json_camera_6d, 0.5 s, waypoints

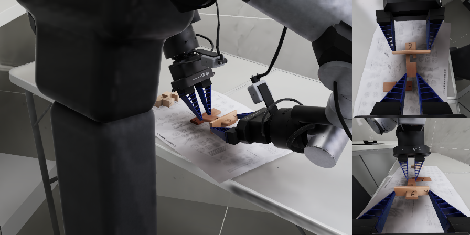R 119 11 1266, -69 -14 71, 71 -33 62, 90. L 70 -7 1313, 37 93 6, -71 32 -62, 28. Camera 643, 0 -89 -46
{"right": {"position": [0.119, 0.011, 1.266], "rotation": [-0.152, -0.933, -0.326, 0.706, -0.334, 0.624], "gripper": 0.090}, "left": {"position": [0.070, -0.007, 1.313], "rotation": [0.597, -0.189, -0.780, -0.711, 0.325, -0.623], "gripper": 0.028}}

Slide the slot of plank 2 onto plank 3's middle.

{"right": {"position": [0.107, 0.019, 1.284], "rotation": [-0.153, -0.932, -0.328, 0.707, -0.335, 0.623], "gripper": 0.079}, "left": {"position": [0.070, 0.003, 1.318], "rotation": [0.600, -0.187, -0.778, -0.709, 0.326, -0.625], "gripper": 0.017}}
